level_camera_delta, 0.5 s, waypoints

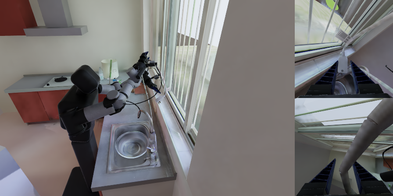R 8 317 1257, 42 -34 84, 15 94 30, 53. L 104 615 1142, 67 28 -69, -46 -57 -68, 42. Camera 1048, 0 51 86, 100 0 0

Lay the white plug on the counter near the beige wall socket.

R500500500500500500499 L525511479500500500489
